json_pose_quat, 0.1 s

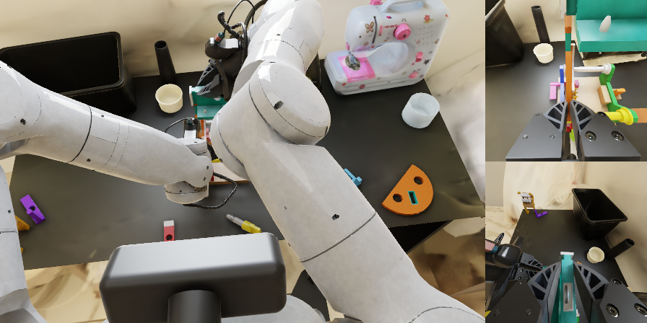R 552 17 244, 7 72 -70, 100 -2 8, 19. L 487 43 116, 66 -2 -75, -3 -100 0, 8. Camera 0 -27 856, 51 -4 -86, -7 -100 0
{"right": {"position": [0.552, 0.017, 0.244], "rotation": [0.247, -0.648, -0.654, -0.302], "gripper": 0.019}, "left": {"position": [0.487, 0.043, 0.116], "rotation": [0.004, 0.935, -0.012, 0.354], "gripper": 0.008}}

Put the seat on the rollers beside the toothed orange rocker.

{"right": {"position": [0.552, 0.017, 0.241], "rotation": [0.250, -0.647, -0.655, -0.299], "gripper": 0.000}, "left": {"rotation": [0.003, 0.935, -0.012, 0.354], "gripper": 0.000}}
